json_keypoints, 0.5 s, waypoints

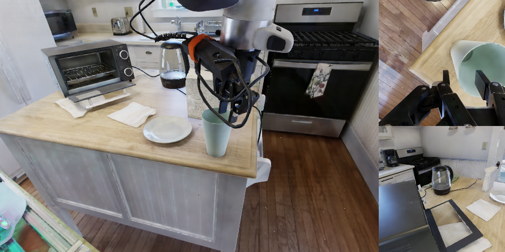R 431 -405 157, 6 11 -99, 52 84 13, 39. Camera 15 -555 408, 71 45 -55, 52 -85 -3
{"arm": {"points": [423.1, -418.1, 276.0, 415.4, -429.4, 153.2, 445.9, -379.7, 160.8]}}

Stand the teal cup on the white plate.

{"arm": {"points": [427.7, -415.7, 231.2, 421.2, -425.3, 108.7, 449.6, -379.1, 115.7]}}
